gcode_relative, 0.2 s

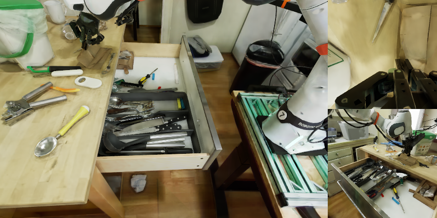R 818 -294 55, 43 -6 -90, -90 9 -43, 9. Camera 498 364 425, -4 -65 -76, -100 -1 6

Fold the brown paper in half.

G91 G1 X1.8 Y-0.1 Z-6.2 A-0.2 B-0.4 C0.0 S0.5
